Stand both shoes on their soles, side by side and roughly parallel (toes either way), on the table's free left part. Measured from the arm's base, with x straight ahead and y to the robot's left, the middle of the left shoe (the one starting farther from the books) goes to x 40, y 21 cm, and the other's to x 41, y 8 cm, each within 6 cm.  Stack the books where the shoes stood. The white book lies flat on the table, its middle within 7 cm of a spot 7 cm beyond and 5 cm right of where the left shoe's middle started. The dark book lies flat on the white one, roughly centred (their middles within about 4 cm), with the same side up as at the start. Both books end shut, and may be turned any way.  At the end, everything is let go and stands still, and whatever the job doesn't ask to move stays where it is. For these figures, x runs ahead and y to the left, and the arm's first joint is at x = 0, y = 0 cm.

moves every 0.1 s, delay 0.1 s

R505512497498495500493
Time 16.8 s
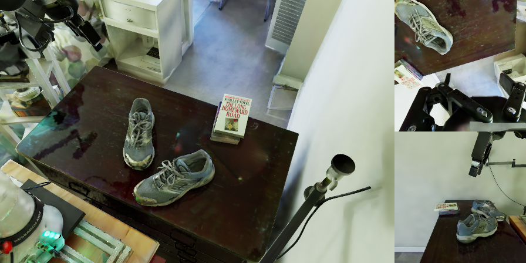C554 R427619412517596524426496567089e378530286

R510524493495490501493
R519545487491481501483
R526560484488474502489
R532574482486468502477
R534581482485465502486
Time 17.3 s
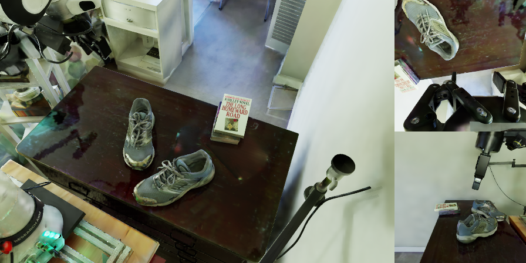C554 R432631407511598518415500553070e382528291

R532578484485466502477
R530574487486467502486
R523557492489473502486
R519542497492479501492
R514522503495486500500
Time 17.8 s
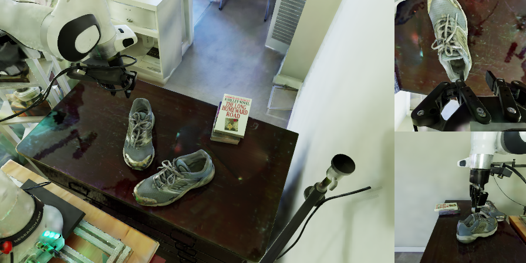C554 R441659398504600502402503517044e395527308

R510508506498492499500
R507500507500495499500
R506496506501497499500
R505496505
R505497504
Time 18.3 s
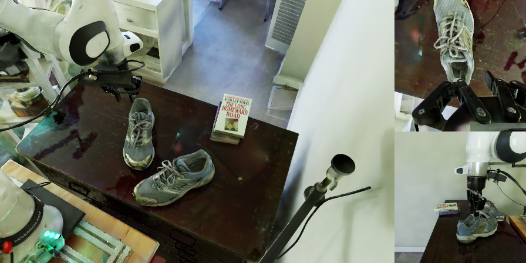C554 R443663398503600499401503510042e398528314

R504497503
R503499502
hold
hold
hold
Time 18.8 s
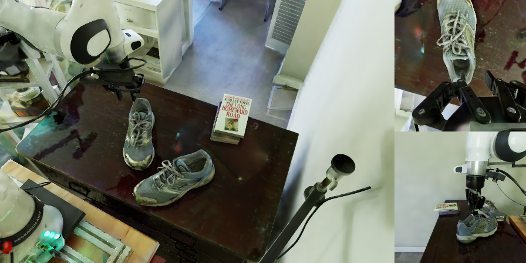C554 R445662399504600500400504508042e398528314

hold
R499514503499499500500
R499526506
R498543507
R498555506499499500500
R499554504
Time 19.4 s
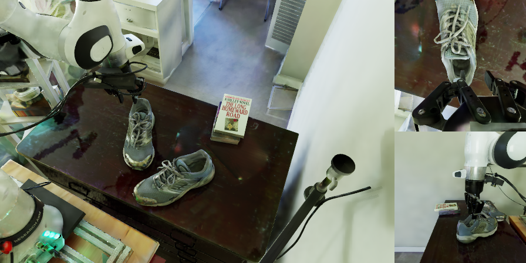C554 R444669401504600500400504506042e401529319

R499549502
R499538501
R500529501
R501517502
R501508502
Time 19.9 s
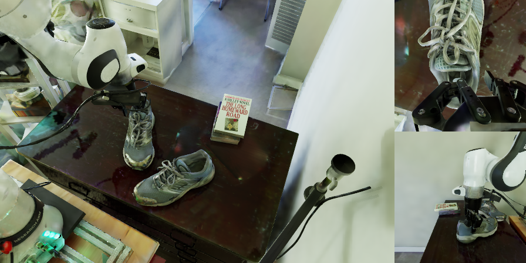C554 R444685401504600499400504504042e407533332

R501502502501503500460
R501499501501503500460
R500498500500503500460
R500498500500503500470
R500499499500502500480
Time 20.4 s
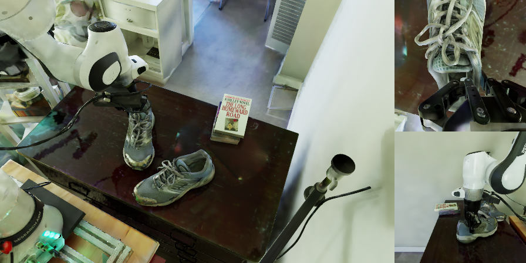C554 R444687402504600500400504505020e408534334

R500499499500501500484
R500499499500500500484
R500499499500500500484
hold
hold
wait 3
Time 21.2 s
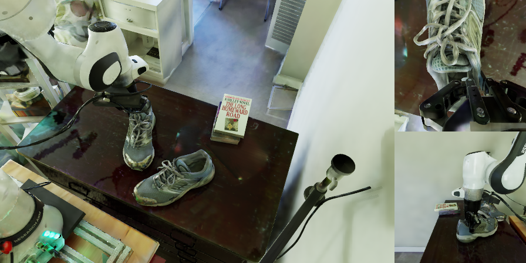C554 R444687402504600500400504506016e408534333

hold
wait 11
R495487502
R491476505
R478465513500503500490
R468459519500507500490
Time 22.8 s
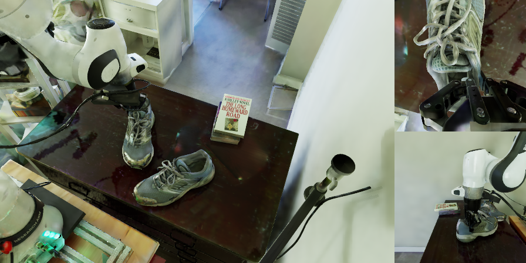C554 R443684402504600500400504506016e407533332

R451468530500514500490
R438479539500519501490
R429492546499523501490
R425501551499526501490
R425506553499527501490
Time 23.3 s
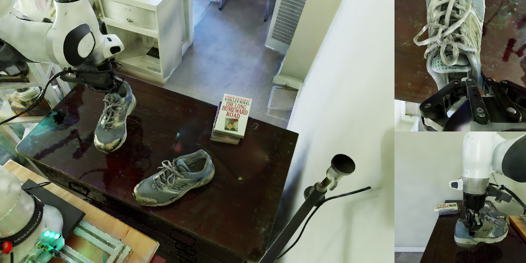C554 R424673413505600501403505525016e400531327

R427511554498527502490
R439520549498522501490
R449528544497518501490
R464536534497512501490
R474540527497508501490
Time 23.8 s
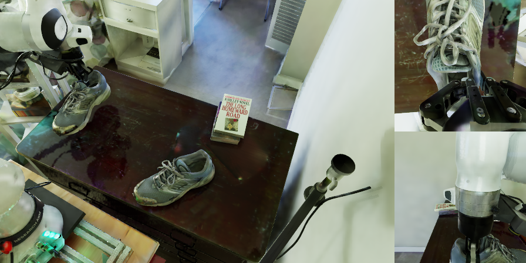C554 R398675428504600500414503551016e396534337

R485537520498504501490
R492533516
R495524513
R497517511
R498511510500501500526
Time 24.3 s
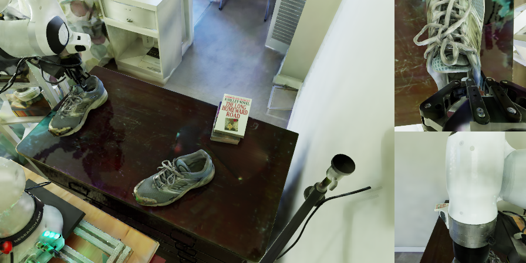C554 R394684432503600498417504555016e397539346

R498509510500501500526
R498508509500501499526
R498509507500501500517
R498510505499500500508
R499510504
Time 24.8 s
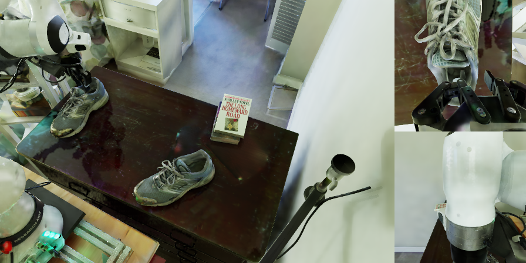C554 R393685433503600498417504555042e397540347

R499507503
R500504502
hold
R500498500
R500497499
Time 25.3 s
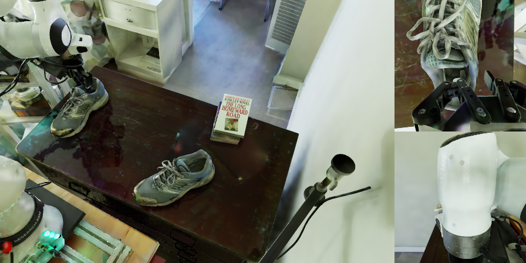C554 R393687434503600497417504555042e397542350

R499497499
R499497498
R499498498
R500498498
R500498498
R500498498
R500498498
R500498497
R500499497
R500500497
R500500497
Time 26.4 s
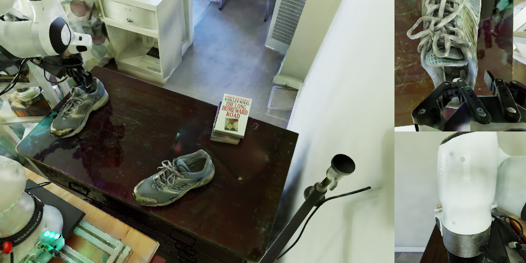C554 R393687435503600498417504555042e397541350

hold
hold
hold
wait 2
R500488501
R500476501
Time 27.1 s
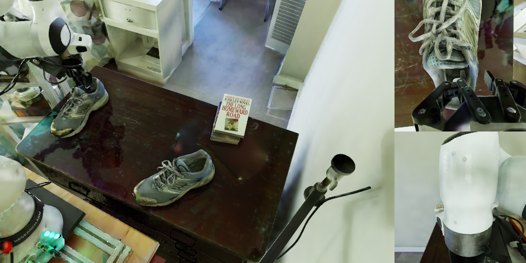C554 R393687434503600498417504556042e396540348

R500455500
R500438498
R503432493
R507433489499501499500
R520450478499502499500
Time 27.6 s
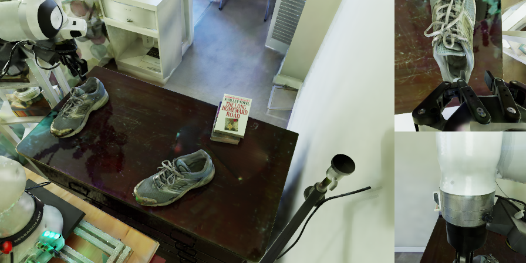C554 R394670435503600499417503556042e395535339

R531467468498503500500
R546487455498505500500
R557498446497506500500
R565504440498507499500
R566504439499507499500
